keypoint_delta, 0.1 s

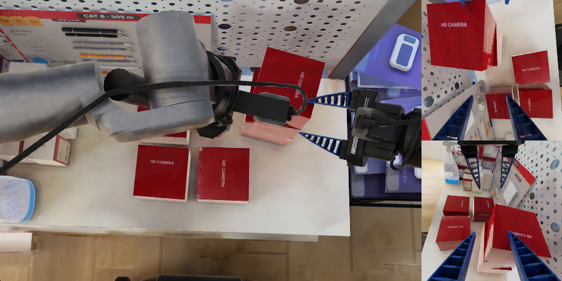R 169 718 180, -84 46 28, 19 -24 95, 51. L 26 711 205, 26 95 17, -19 23 -95, 51. Camera 994, 0 98 19, 100 0 0

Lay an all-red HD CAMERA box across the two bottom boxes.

R505497506502500506502502498 L506498510500499504499500495
